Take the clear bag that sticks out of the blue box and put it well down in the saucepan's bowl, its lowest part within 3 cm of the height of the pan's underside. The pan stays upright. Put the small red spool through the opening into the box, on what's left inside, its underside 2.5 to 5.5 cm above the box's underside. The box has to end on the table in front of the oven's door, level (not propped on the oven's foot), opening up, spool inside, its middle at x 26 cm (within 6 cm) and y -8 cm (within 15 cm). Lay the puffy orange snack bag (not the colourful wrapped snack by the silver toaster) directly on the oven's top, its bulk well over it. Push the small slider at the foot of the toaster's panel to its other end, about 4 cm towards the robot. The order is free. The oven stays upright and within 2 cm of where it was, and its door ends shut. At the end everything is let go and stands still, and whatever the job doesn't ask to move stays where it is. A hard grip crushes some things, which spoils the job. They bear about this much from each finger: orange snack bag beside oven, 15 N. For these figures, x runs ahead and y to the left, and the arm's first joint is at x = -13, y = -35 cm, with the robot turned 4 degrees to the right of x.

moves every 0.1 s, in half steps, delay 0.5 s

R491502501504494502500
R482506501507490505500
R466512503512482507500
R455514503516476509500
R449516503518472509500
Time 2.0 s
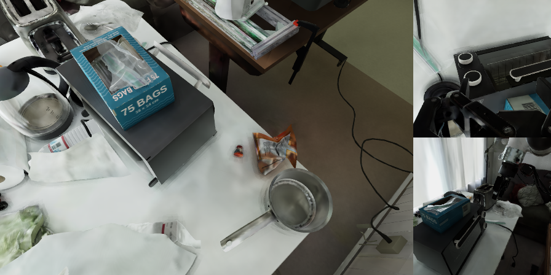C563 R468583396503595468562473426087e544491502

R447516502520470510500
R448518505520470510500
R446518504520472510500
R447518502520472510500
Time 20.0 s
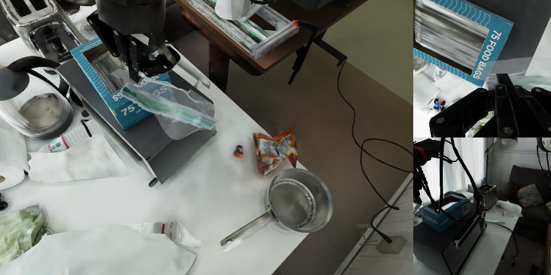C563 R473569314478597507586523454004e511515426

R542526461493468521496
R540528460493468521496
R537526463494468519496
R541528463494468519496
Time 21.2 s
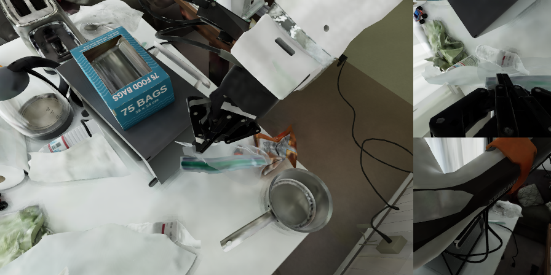C563 R501585287446580472581558511004e523515423

R543522474493468521496
R549522475492472518496
R556520475494474515496
R563516478497484507496
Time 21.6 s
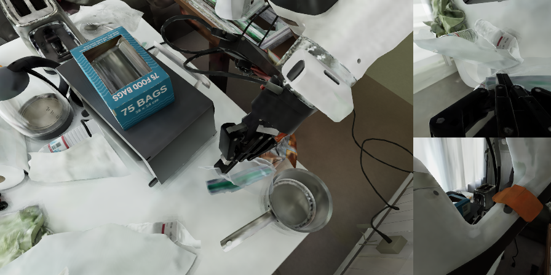C563 R510591280444570456567570527004e526516422

R563510483497492501496
R568506482
R545506490
R545506495503498499496
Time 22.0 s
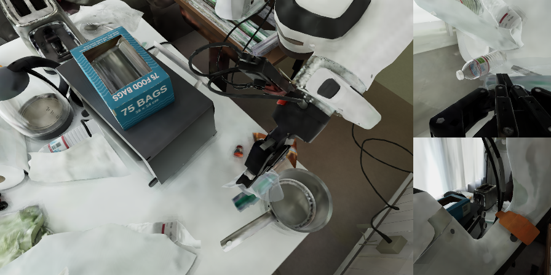C563 R520595275446562443551578536004e529517421

R555504499
R574506500501494498496
R549504501
R525530497
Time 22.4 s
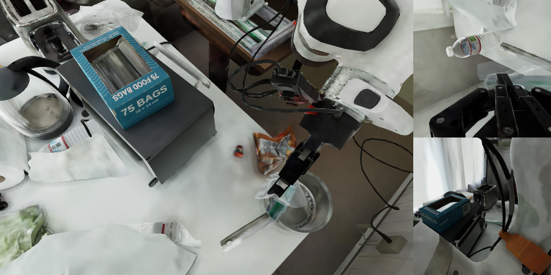C563 R533597272449560439547579538004e533521419

R513552495
R532572496
R522540498
R503530497
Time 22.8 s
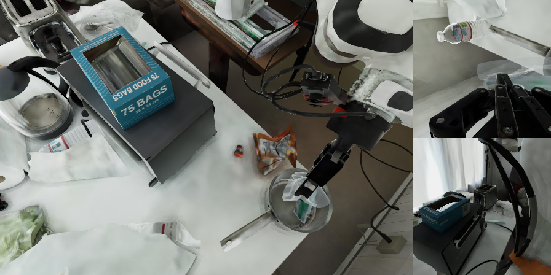C563 R547599272451561438547579541004e537524417

R493536497
R498556499
R501544498
R500522496
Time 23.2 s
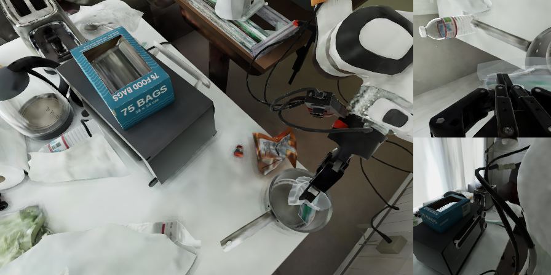C563 R551610272451561438547578541004e540528415

R500518496
R501520498
R501518498
R501514498
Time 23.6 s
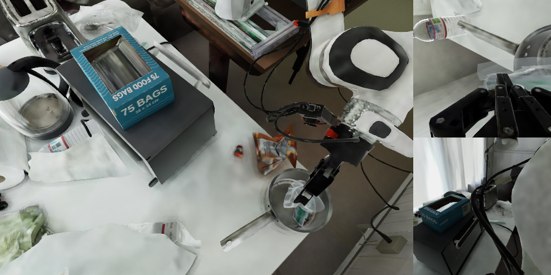C563 R550619272451561438547578541004e541532413

R499514497
R499514497
R499512497
R501508498
